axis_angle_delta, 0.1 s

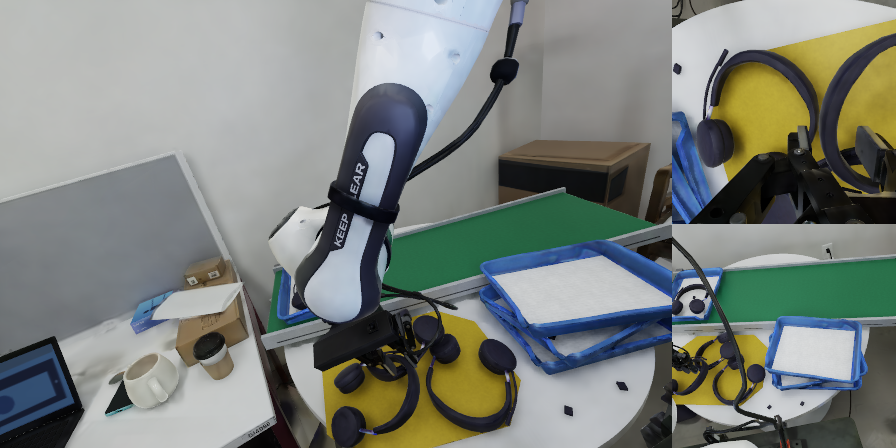R 424 196 129, -16 -34 -93, 37 85 -38, 39. Camera 58 315 599, 90 -17 -40, -28 -93 -24

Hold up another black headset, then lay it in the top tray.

position: 0.3 -0.6 -2.7; rotation: 0.08 -0.96 -0.27 1.7; gripper: 3.9
